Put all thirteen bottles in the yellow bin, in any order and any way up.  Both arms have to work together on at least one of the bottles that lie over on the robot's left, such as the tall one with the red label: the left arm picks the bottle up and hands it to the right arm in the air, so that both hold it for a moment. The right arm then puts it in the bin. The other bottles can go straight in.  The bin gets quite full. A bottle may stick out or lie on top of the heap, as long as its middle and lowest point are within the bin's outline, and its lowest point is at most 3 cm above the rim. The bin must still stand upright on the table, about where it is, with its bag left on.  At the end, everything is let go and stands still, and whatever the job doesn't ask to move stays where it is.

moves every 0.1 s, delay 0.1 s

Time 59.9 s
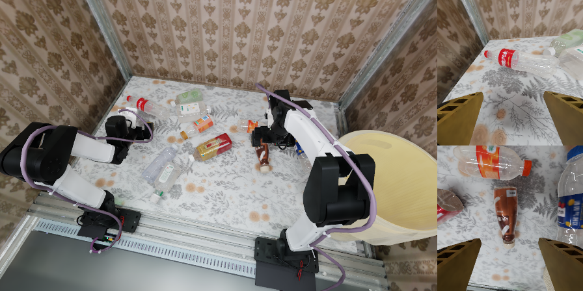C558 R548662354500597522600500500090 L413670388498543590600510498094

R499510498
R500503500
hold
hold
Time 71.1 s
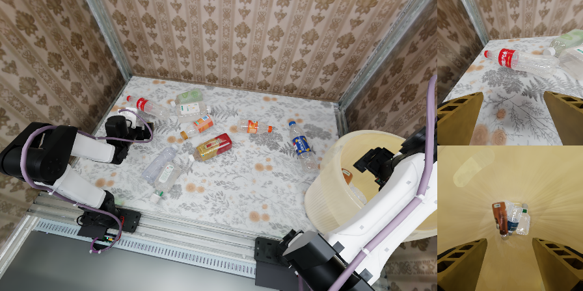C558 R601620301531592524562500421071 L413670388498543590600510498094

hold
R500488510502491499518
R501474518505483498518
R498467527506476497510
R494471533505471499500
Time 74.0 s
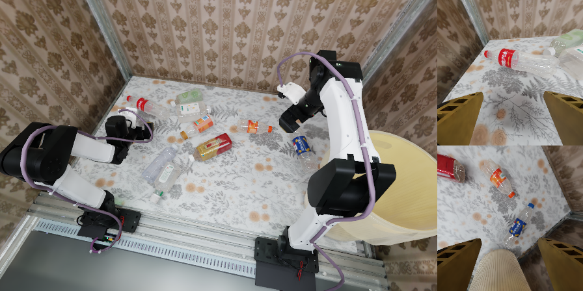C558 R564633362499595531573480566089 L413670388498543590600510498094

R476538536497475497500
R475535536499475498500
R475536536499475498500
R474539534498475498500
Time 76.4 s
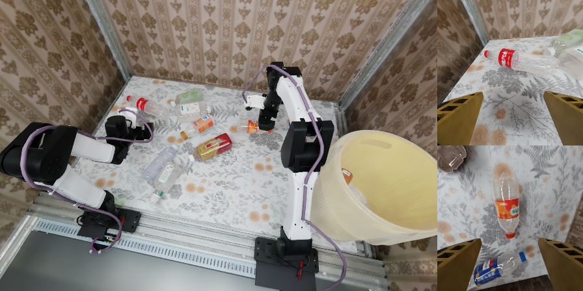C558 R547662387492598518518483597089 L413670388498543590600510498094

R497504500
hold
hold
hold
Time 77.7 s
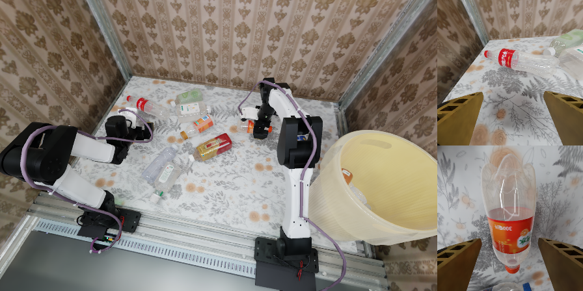C558 R544682390490598515514486598089 L413670388498543590600510498094

R499510502
R500509499
R500509496
R500510495
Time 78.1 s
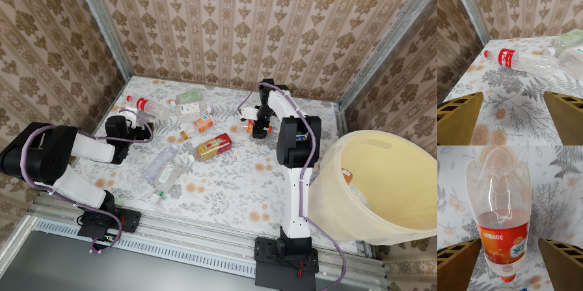C558 R544683392490598518514483598089 L413670388498543590600510498094

R500510494
R500510494
R500508494
R500505497
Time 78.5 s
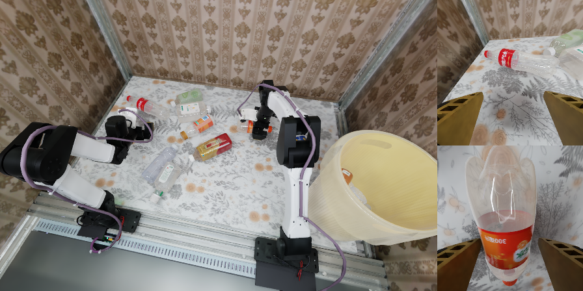C558 R544684391490598517514484598089 L413670388498543590600510498094

R501502499500500500460
R501500500500500500460
R501500500500500500460
R501499500500500500460
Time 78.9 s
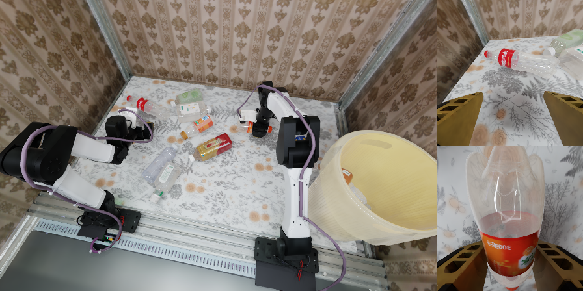C558 R543685391490598517514485598053 L413670388498543590600510498094

R501499499500500500460
R501499500500500500460
R501499499500500500460
R503475495500502500490
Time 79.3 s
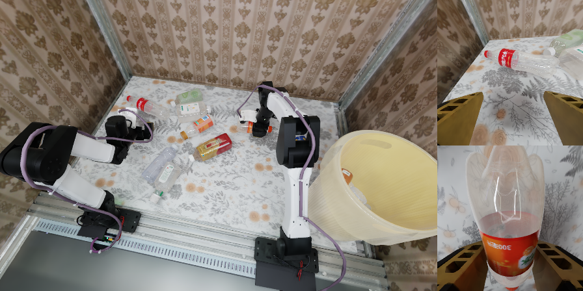C558 R543685391490598517514485598053 L413670388498543590600510498094

R505451491500503500490
R512430483502509500490
R518412475505515500490
R515422479506514500490
R514442484505511499490
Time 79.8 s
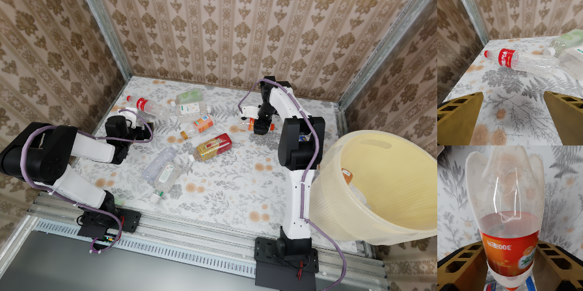C558 R544674387490598517518485597053 L413670388498543590600510498094

R510470489501507499490
R508488490498505499490
R508489492499505499490
R508489493499505499490
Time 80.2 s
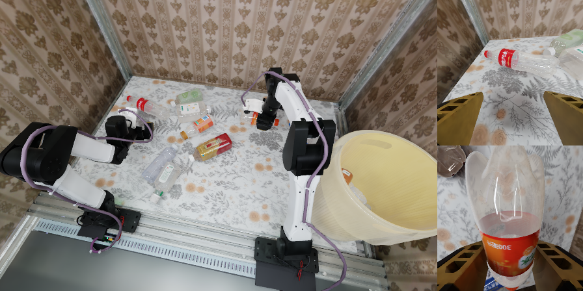C558 R545665386490597520523482596053 L413670388498543590600510498094

R507489495500504499490
R505488496
R502488499
R500488500
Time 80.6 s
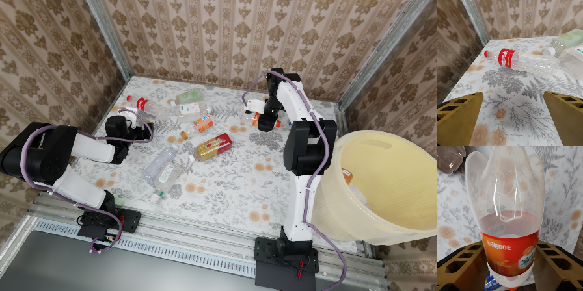C558 R547665384492598518526485595053 L413670388498543590600510498094

R499491501
R499495502
hold
R499501502
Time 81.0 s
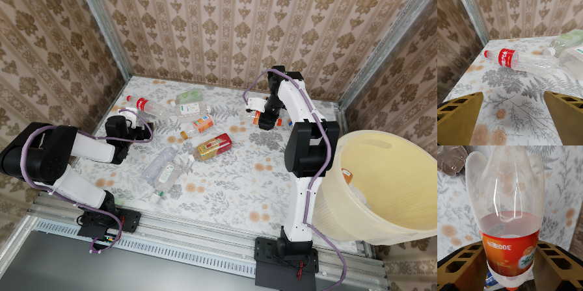C558 R547662384492598520526483595053 L413670388498543590600510498094

hold
hold
hold
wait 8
R500502500
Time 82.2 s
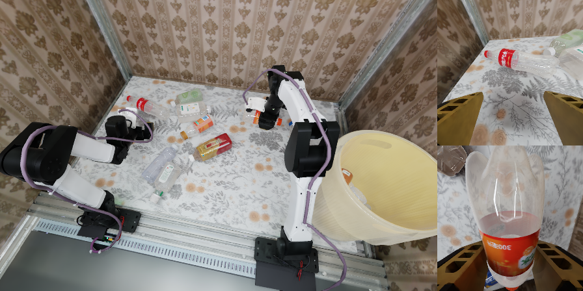C558 R547662384492598521526482595053 L413670388498543590600510498094

R500502500
R506491493501508502490 L511499498494505502477
R512479485501516505490 L522497496488509505477
R516469478502523507490 L531494495483513507488
R520459473503527508490 L537491495481516508500
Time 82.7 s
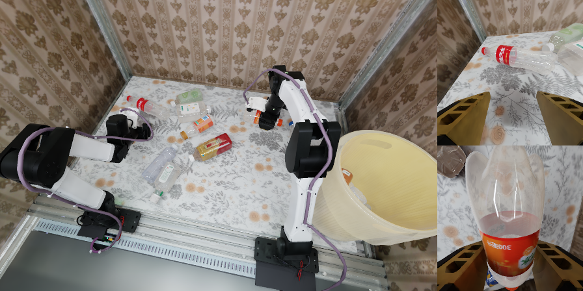C558 R549660383492597521533482593053 L415670388500548588599511494072

R519457470503529509490 L536498490477516509500
R517460469502529511490 L534507484473517510500
R515466467501529512490 L535508480472517510500
R514469467500529512490 L534506479472518510500
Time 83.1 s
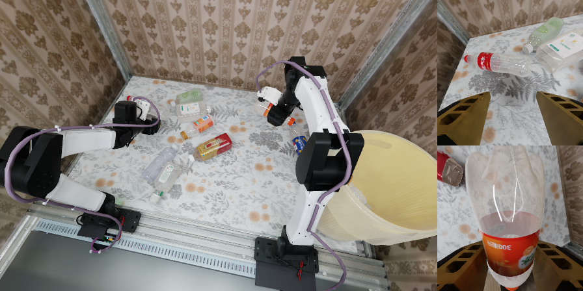C558 R556646377494595530558479579053 L427665389508561579596516478072

R513469466500529513490 L534507478472518510500
R512468467501528513490 L533511477470518511500
R513468466502528513490 L532514475469518511500
R513469466502528513490 L532512473470518511500
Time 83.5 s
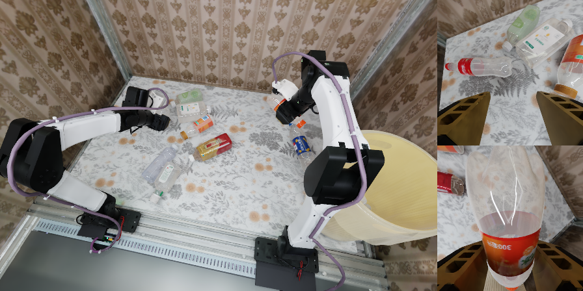C558 R562635369495593535579482559053 L438662389514576563590517460072

R512470467502528513490 L530510472470517511500
R512471468502528514490 L530508471470517511500
R512470469503528514490 L529507471470518511500
R512466470504529513490 L528507469470518511500
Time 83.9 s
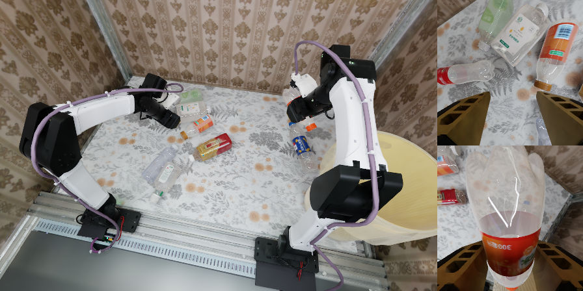C558 R568625360497592539593488534053 L450661388515589543581514443072

R513462470506528512490 L527506467469518512500
R513460471508528512490 L526505465469518512500
R514462469507528511490 L514506467475513509500
R514464469507528511490 L501508468481509507500
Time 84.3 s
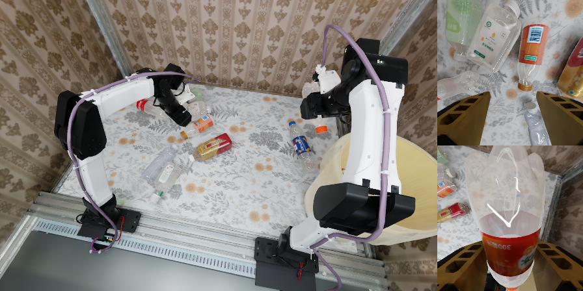C558 R574614352502590544600496505053 L462660387513596523570507429072

R514467469507528511490 L492509470485505506500
R516471467507528511490 L493507478488503504500
R519475464508528511490 L496506483490503503500
R521477463508527510490 L497505485491503502500
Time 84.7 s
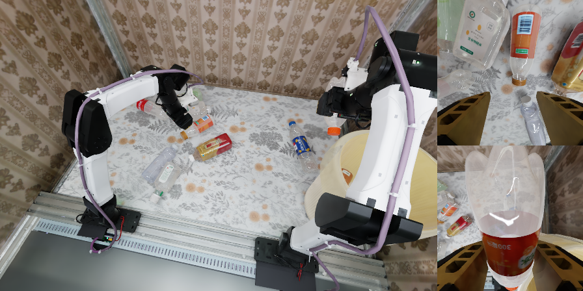C558 R580605343508587549597504477053 L462661383510598515567504426072

R521485463508526510490 L498504488493502502500
R521491464507524509490 L498503491495501501500
R513497474505517508490 L499501494497500501500
R513507475502516509490 L500500497
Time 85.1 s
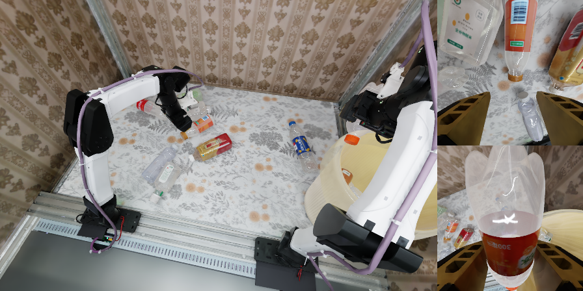C558 R589599331517584551586512451053 L461662380509599508566500425072

R514515475500517510490
R513515478500515509490
R511518477499516509490
R510520476499517510490
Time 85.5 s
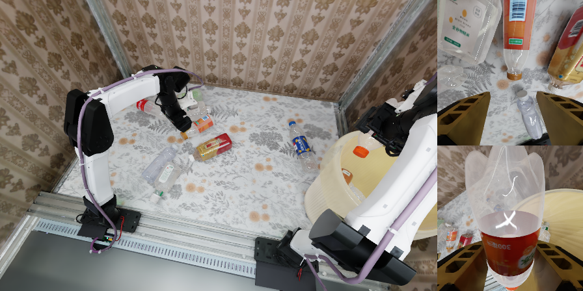C558 R595603323520586546575517436053 L461662379509599507566500425072

R507518480499514509490
R507522480498515509490
R506527480497516510490
R507535476495520512490
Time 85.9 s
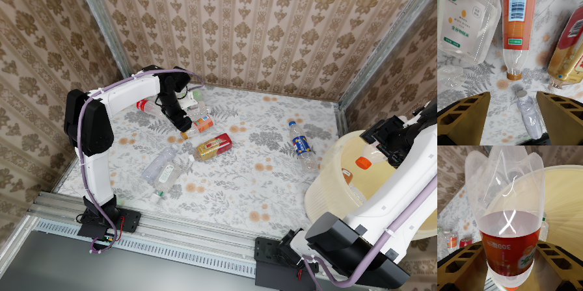C558 R599609316520590539561520424053 L461662379509599507566500425072

R507537476494522511490
R506539478493523510490
R506540479492523508490
R508540480491524507490
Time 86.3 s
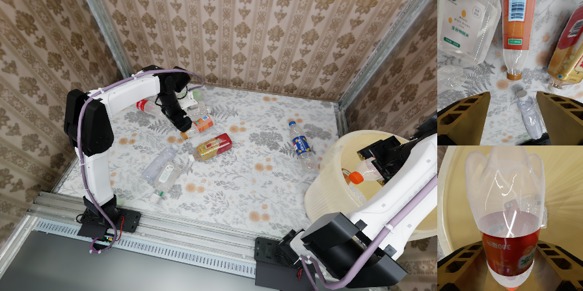C558 R599621308513595527541519411053 L461662379509599507566500425072

R509541481491524506490
R508542482490525505490
R508544481490525505490
R507532486492519502490
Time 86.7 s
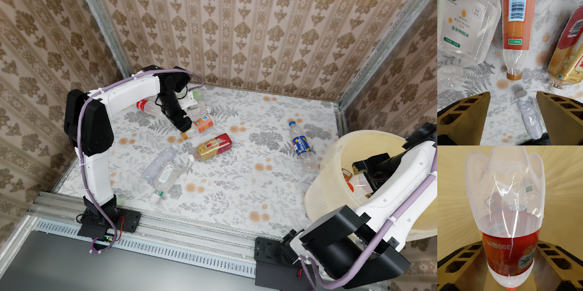C558 R599634302507599513520511403053 L461662379509599507566500425072

R507533486492519502490
R507537485491520503490
R505546481488523506490
R505549479487524507490
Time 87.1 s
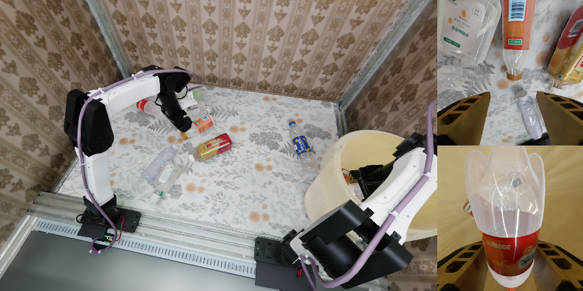C558 R599643298504600504501504400053 L461662379509599507566500425072

R505539485489519505490
R505534490493512502490
R504532494496507500490
R502529494497504500490
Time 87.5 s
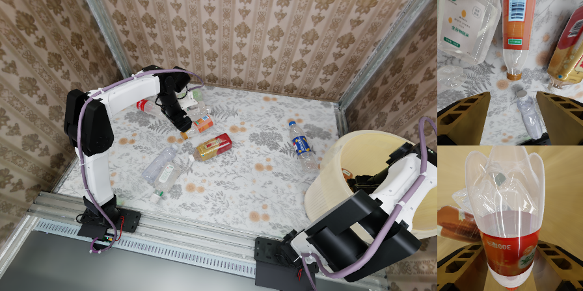C558 R600653295499600496486496401053 L461662379509599507566500425072

R502525495497503500490
R503516496497503499518
R502513495497502499518
R501511494497502500516
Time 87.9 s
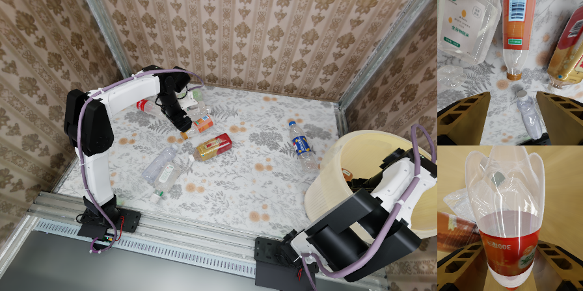C558 R601658295500600496484496401061 L461662379509599507566500425072

R499511493496502501500
R498510493497502501500
R498510493496502502500
R498493496498499500500
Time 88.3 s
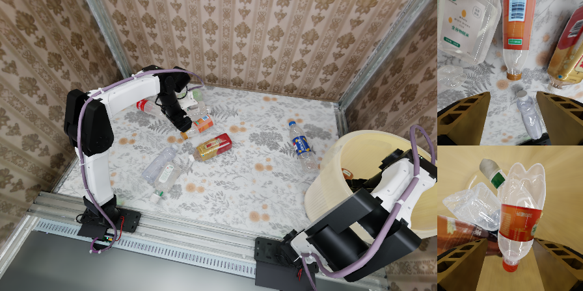C558 R601659295500600495483495402069 L461662379509599507566500425072

R500475499500497498500
R500460501502494496500
R499463501501494497500
R495460501503489495500
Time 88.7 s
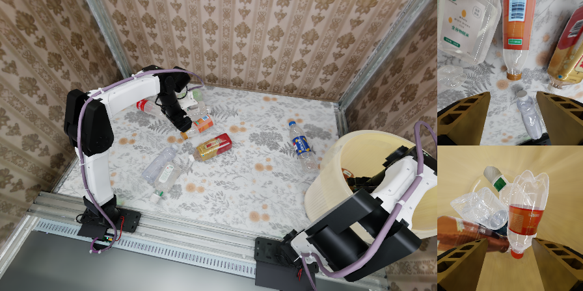C558 R603654296503600496484497401069 L461662379509599507566500425072

R491457501504484493500
R491460501504485492500
R491455504506482490500
R491456505506480489500
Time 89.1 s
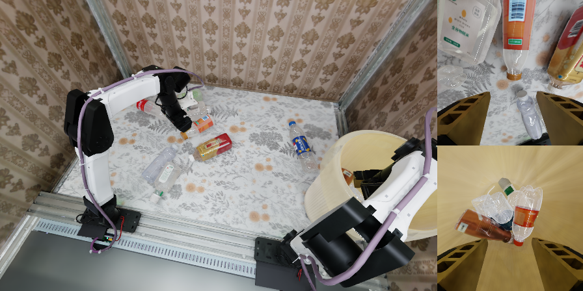C558 R603644297511599502493502400069 L461662379509599507566500425072

R492465504504483491500
R492464505505483490500
R491466504505483491500
R493465505506483490500
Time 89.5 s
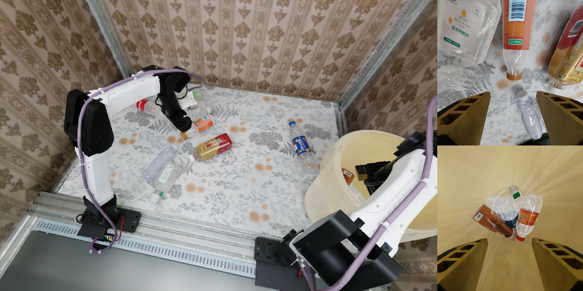C558 R603635299519598508507507401069 L461662379509599507566500425072

R493472504505486492500
R492475504505487493500
R492477505505488494500
R492476506505489494500
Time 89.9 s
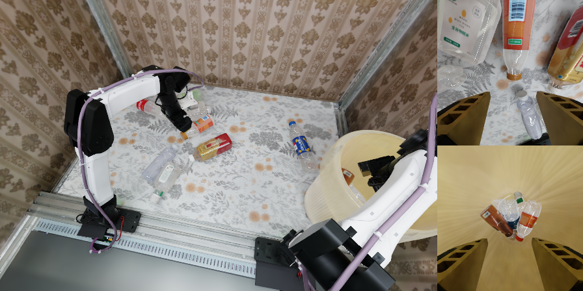C558 R603629299525596513518509402069 L461662379509599507566500425072

R492476506506489494500
R491478506506490495500
R491479506506490495500
R491479506506490495500
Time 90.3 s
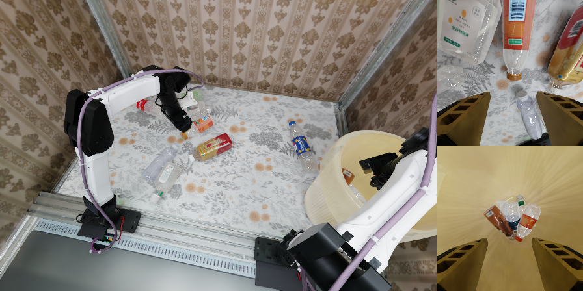C558 R603626300528595516524509403069 L461662379509599507566500425072

R491479506506490495500
R491482506506492496500
R492485505505493497500
R492487505505494498500
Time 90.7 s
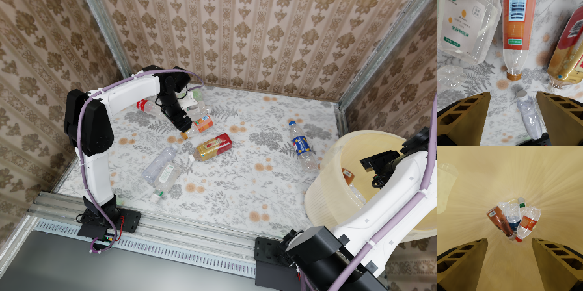C558 R603623300530593519528510404069 L461662379509599507566500425072

R492487505505494498500
R492487505505495498500
R492487505505495498500
R493489504504496498500
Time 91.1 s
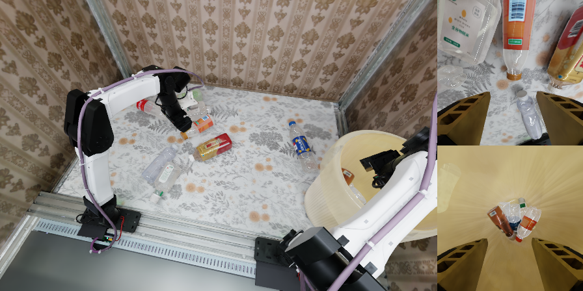C558 R603622300531593520529511405069 L461662379509599507566500425072

R495493502503497499500
R498498501
hold
hold
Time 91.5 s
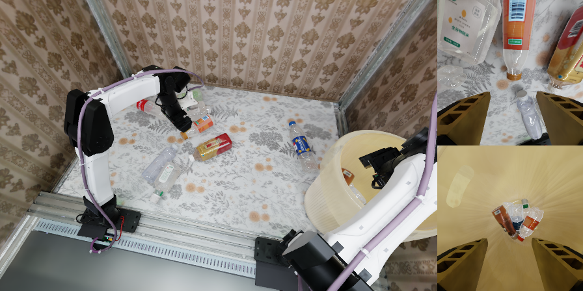C558 R601620301531592524533513407069 L461662379509599507566500425072

hold
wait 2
L503515501500503500500
L505530501500505500500
L507544501500507500500
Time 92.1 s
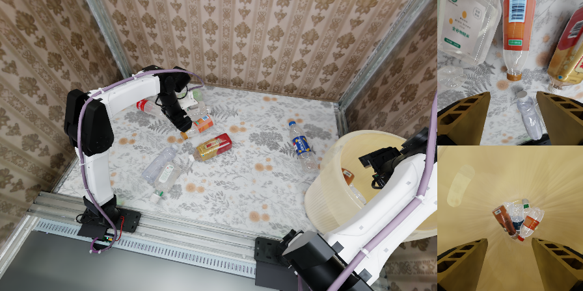C558 R601620301531592525533514407069 L462663379509599508566500425072

L505538500499506501500
L506537503500505500500
L507536506502504499500
L505536504502504499500
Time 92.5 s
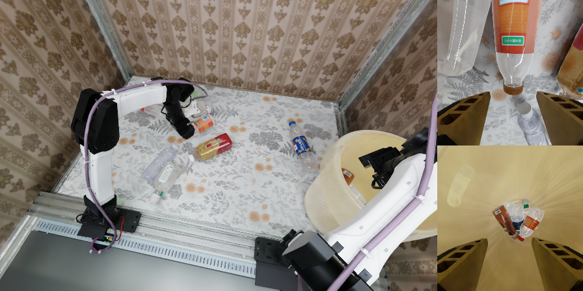C558 R601620301531592525533514407069 L463675379508599506564499423072

L503529502501504499500
L502518502501503499500
L502508503502503499500
L501506501
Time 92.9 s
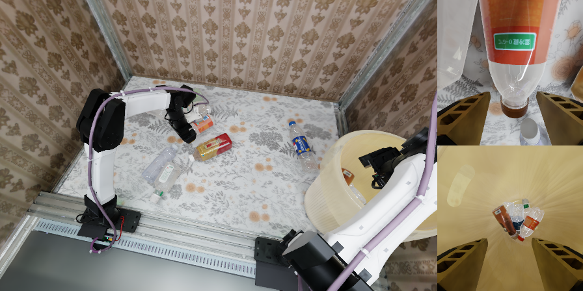C558 R601620301531592525533514407069 L464683380509599507563500422072

L499506498
L498506496499503501500
L497506496498503501500
L497506495498503501500
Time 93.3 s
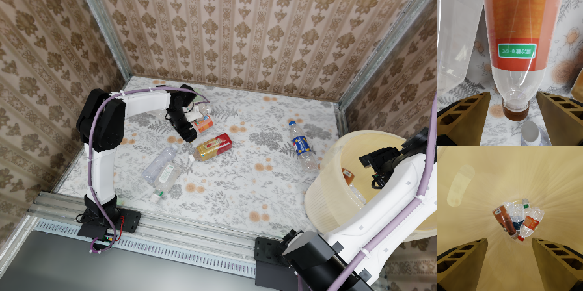C558 R601620301531592525533514407069 L465683381510599508563500422072

L498506496
L498504497
L500502499499501500460
L500500499500500500460
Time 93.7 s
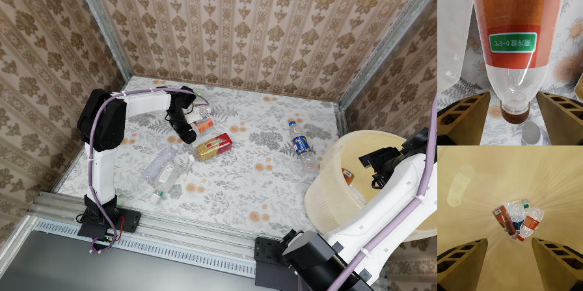C558 R601620301531592524533514407069 L464684380509599507561500421062

L500500500500500500460
L500500500500500500462
L500500500500500500463
L500500500500499500463
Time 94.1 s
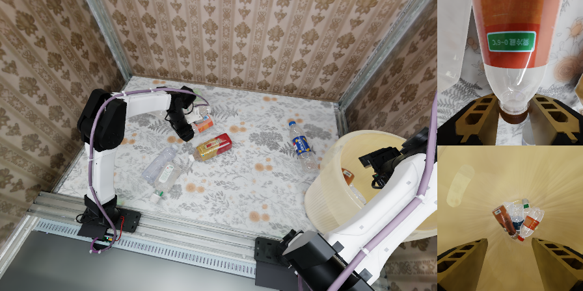C558 R601620301531592524533514407069 L464684380509599506561500421038

R492489506505498501525
R483477511510495501525
R477468514514494502513
R469468517515492502500
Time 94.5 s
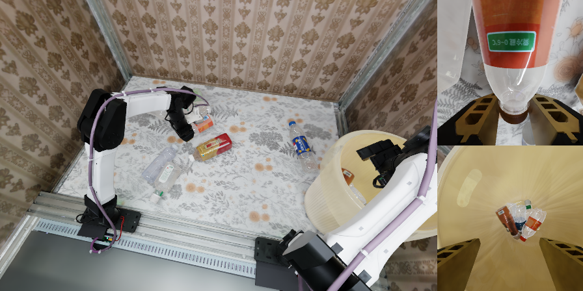C558 R600616303531590530535518408093 L464684380509599506561500421038

R462471517514491503500
R458473517514491503500
R457472516515491503500
R457472515515491502500
